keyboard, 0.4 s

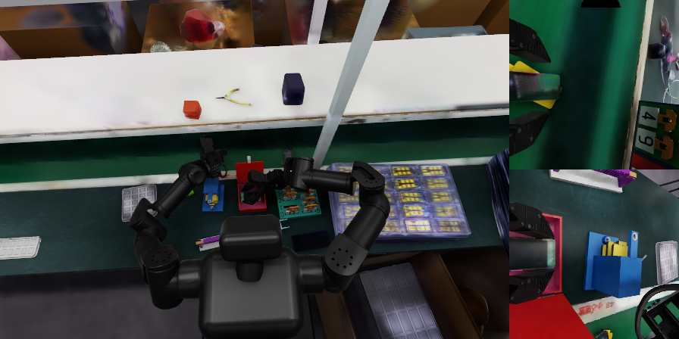R -63 1229 509, -63 78 -5, -8 0 100, 49. L -225 1217 736, -18 75 64, 96 0 27, 75. Camera 1274, -1 89 46, 100 2 0

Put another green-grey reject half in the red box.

R> d1 f6 x19
